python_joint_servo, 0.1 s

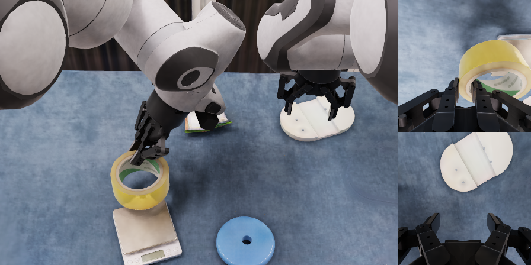R joints 8 13 -7 -129 1 142 -33, 544 -239 124, 1 -2 -100, -20 -98 1, 71. L joints -12 23 -17 -119 31 114 -18, 465 98 95, -14 50 -85, -97 -26 1, 18. Camera -136 -17 835, 66 0 -75, 0 -100 0
right.servo_j([0.146, 0.232, -0.128, -2.246, 0.024, 2.478, -0.571])
right.gripper.move(0.071)
left.servo_j([-0.205, 0.394, -0.290, -2.085, 0.547, 1.990, -0.311])
left.gripper.move(0.018)

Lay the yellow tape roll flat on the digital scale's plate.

right.servo_j([0.089, 0.425, -0.074, -2.079, 0.055, 2.504, -0.833])
left.servo_j([-0.220, 0.255, -0.328, -2.289, 0.498, 2.070, -0.369])
left.gripper.move(0.000)
